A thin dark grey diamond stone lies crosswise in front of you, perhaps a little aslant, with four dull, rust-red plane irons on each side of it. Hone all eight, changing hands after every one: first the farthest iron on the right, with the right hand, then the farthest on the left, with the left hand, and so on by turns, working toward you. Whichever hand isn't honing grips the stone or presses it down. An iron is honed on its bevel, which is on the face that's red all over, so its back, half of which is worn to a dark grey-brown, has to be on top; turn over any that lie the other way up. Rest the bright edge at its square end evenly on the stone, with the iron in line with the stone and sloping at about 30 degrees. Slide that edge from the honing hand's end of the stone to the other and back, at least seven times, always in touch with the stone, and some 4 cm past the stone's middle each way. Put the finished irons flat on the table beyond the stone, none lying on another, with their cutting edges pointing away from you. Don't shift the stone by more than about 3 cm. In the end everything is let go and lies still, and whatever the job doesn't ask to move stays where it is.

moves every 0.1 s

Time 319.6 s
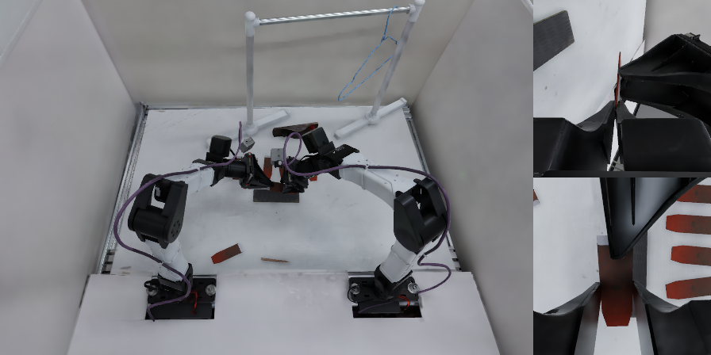C560 R506711368423564499497498600034 L498711371592538508538407500002

R500496501 L502496503
R500497501 L501496503
R499497501 L501496502
R500497501496501505531 L501497502505500497498
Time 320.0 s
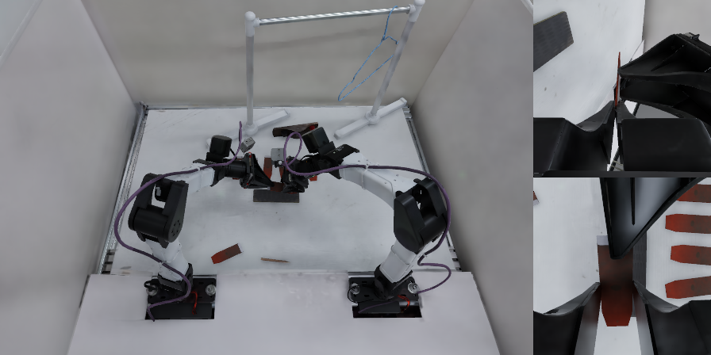C560 R506711368423564499497498600034 L499710372593537508537407500002

R500497501491502509531 L501497501510501496498
R501497501485504514529 L500498501516501493498
R502499498480505517500 L499501497518502492498
R501504495477504518500 L499501495520503491498
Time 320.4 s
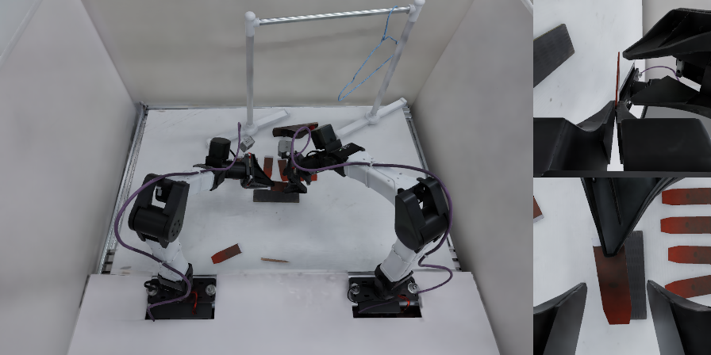C560 R507709370416555499503508600063 L499712373594532512533406489002

R500505494475503519500 L500496496522504490498
R498504494475503520500 L500494497524504489498
R499503494474503520500 L500495496524504489498
R499501494475503521500 L499497496524504490498
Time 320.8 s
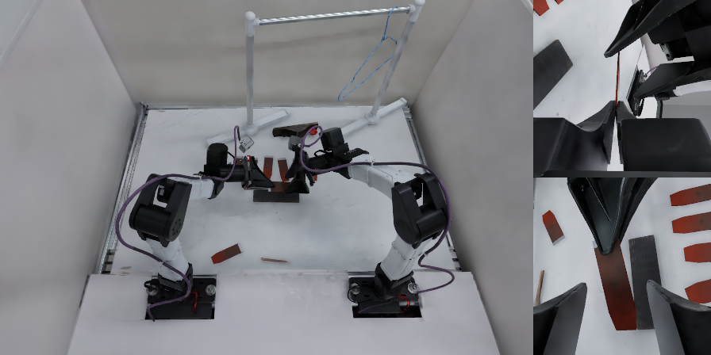C560 R508710370409541495507527596063 L500711372597522514525407472002

R499499496475503521500 L498497497523503490498
R500498497476503521500 L497495497524503490498
R500497498476503521500 L497495497524503490498
R501495500477503521500 L497495497524503490498
